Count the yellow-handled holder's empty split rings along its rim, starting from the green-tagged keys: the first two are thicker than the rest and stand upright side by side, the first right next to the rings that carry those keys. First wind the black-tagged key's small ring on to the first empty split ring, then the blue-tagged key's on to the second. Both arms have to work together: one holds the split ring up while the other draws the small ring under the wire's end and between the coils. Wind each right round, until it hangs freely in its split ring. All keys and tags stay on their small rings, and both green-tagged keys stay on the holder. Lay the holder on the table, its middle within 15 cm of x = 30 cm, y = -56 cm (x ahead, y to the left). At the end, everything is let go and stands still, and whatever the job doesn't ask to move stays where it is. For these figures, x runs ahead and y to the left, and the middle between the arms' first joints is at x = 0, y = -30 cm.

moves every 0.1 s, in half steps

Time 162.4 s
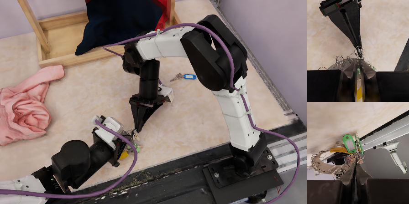C558 R490670326495571430582463456002 L482663316559527576579501438006

R513514512508496494498
R513514512508496494499
R513514512508496494499
R513514512508496494499
R513514511506496494498
R513514511506496494498
R513514511506496494499
R513514512508496494499
R508508507508496494499
R504502501508496494499
R502500501508496494516
R500498500508496494517
R503496505508496494514
R501486503 L498524493494502506495
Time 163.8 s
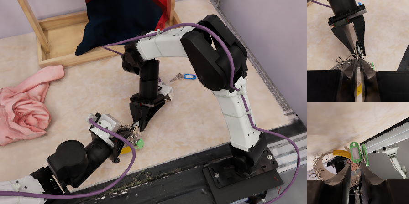C558 R491672328497575433583464456018 L482657318559518579580499441006

R498472508 L497540489490504512495
R494462511498500499500 L497542489488506513495
R481454509503494505500 L497542489488506513495
R470450501504490514500 L498542487488506513495
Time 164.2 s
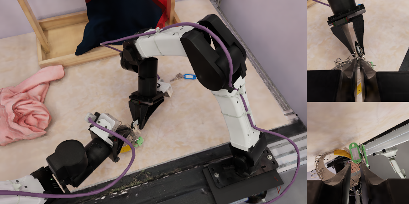C558 R490671330498577436584466457018 L482657318558518580581499441006

R464450495505488516500 L501542484488506513495
R463454490503488518500 L501540484489508513495
R462456488501490517500 L501534484490506512495
R464458487499492516500 L502526486493506508495
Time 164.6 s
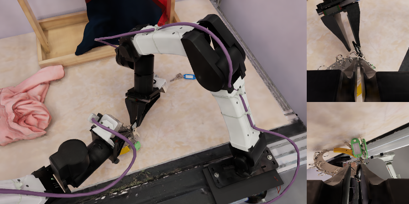C558 R488669331498580440588472461018 L482661317558524578580501440006

R466462481498496514500 L504516489496506505495
R470470476496496511500 L501502496
R471472472494498511500 L500494500
R473472473494498511500 L499490502
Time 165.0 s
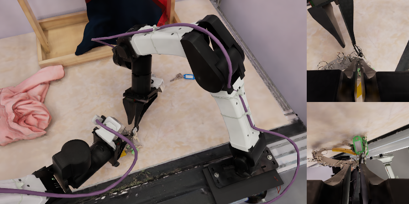C558 R486669331498580441589475462018 L482663316559528576579501439006

R475472473494500511500 L499488502
R477472474493500508500 L501486503504498495495
R477472474493500508500 L501486503504498495495
R479470474493502508500 L501486504504498495495
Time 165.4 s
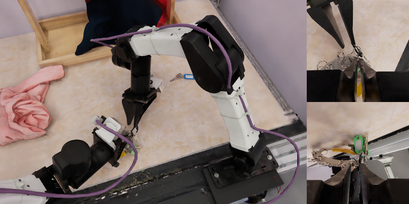C558 R486669330498581441589475463018 L482664316559528576579501439006

R478470476493502508500 L501486504504498495495
R480470477493502508500 L501486504504498495495
R480470477493502508500 L501486504504498495495
R482470478491502508500 L503486505506498495495
R483470480491502508500 L503486505506498495495
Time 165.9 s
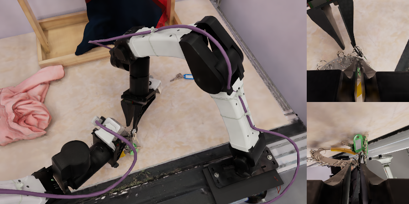C558 R485669329498581441590476464018 L481664316559528576579501439006

R484472484494504506500 L502484507506498495495
R487474489494504506500 L504486508
R488478492496504505500 L505486506
R489484494496502505500 L505490504
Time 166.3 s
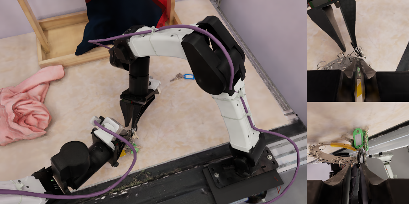C558 R485667328496580440590476463018 L481663316558526577580501439006

R490490497 L503494503
R492492499 L504494501
R492494499 L504496501
R493494502 L504496501
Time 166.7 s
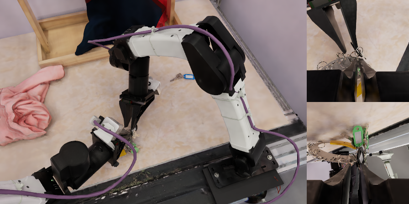C558 R484666327496579439590476463018 L481663316558525577580501440006

R494496505 L504496501
R494498505 L504496501
R495498503 L504498499
R495500503 L504498501
R495500503 L504498499
R495500503 L504498499
R503494511499514502500 L504498499
R511486518499526502500 L504498499
